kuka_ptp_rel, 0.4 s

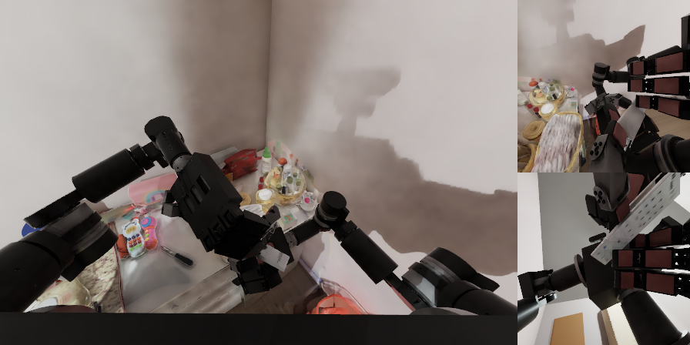R joints 138 -94 -130 -48 -58 -89 -125, 312 -5 377, 10 63 77, -98 22 -5, 14, tips -26 91 161, -22 130 158, -38 118 106, -36 140 84. L joints 21 94 -28 -55 41 -93 -51, 359 35 416, -47 -5 -88, 21 96 -17, 55, tips -26 -97 158, -15 -165 175, -32 -174 142, -31 -192 114. Torso joints 26. Base. Camera 111 -2 862, 68 -1 -73, 0 -100 1

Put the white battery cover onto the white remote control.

R: GRIP(12.2)
L: PTP_REL {A1 0.26, A2 -0.03, A3 0.11, A4 0.11, A5 0.14, A6 -0.06, A7 0.30}
L: GRIP(53.6)
